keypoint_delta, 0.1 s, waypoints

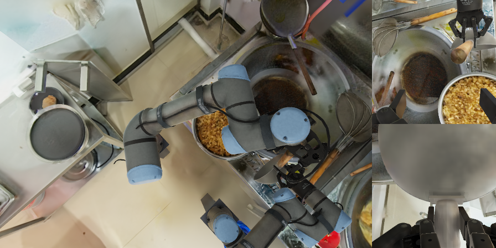R 425 1041 7, -50 53 69, -81 0 -59, 30. L 357 738 98, 45 89 3, -71 37 -60, 87. Camera 1380, 0 98 19, 100 0 0

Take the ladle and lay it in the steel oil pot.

R493495502479501484528500520 L504497495498499501503499495
